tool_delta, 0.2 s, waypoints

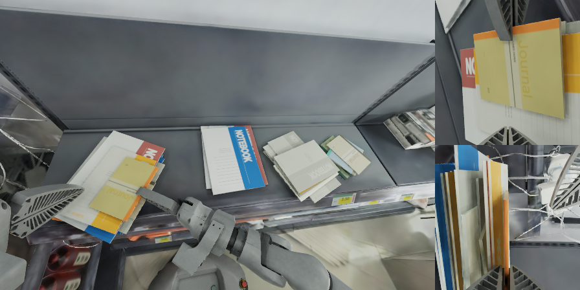R -130 452 126, -90 10 42, -9 -99 4, 3. L -250 390 109, 23 71 67, -26 71 -66, 0. Base. Camera 531, 11 84 53, 99 -13 0

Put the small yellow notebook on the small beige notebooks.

R502502500500500500497 L500500500 B500500500
